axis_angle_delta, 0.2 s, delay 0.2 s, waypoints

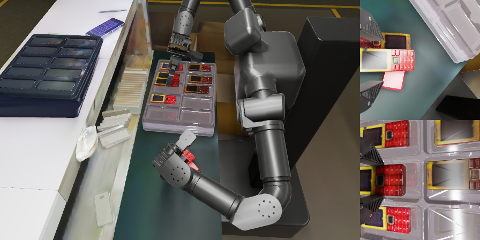R 362 -235 120, 26 -1 -97, 6 100 1, 56. L 270 235 86, -9 -47 -88, -77 59 -24, 74. Camera 237 817 1032, 4 -65 -76, -100 -6 0

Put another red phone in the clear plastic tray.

right position: -0.2 0.0 -3.0; rotation: -0.64 0.77 -0.01 0.3; gripper: 3.8
left position: 0.1 -2.0 -3.5; rotation: -0.11 0.97 -0.22 4.5; gripper: 7.4
